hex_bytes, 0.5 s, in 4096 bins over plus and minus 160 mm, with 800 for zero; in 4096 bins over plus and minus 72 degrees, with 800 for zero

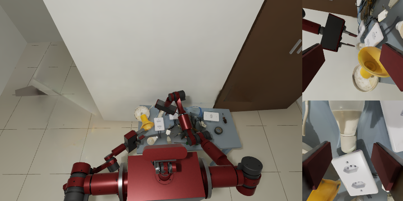R 63 1289 759, -16 97 16, 91 21 -35, 50. L -93 1219 544, 73 21 65, -6 97 -25, 71. Camera 1382, -2 83 56, 100 3 0

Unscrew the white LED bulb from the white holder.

7F18088147F97F77FD7A77DB7627ED80F7FF8CB3C8
